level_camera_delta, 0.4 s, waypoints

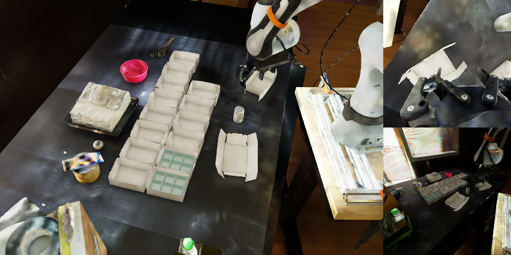R 242 847 971, -1 100 0, -91 -1 -41, 83. Camera 916, 0 76 65, 100 0 0

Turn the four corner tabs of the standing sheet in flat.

R500560498500499499499
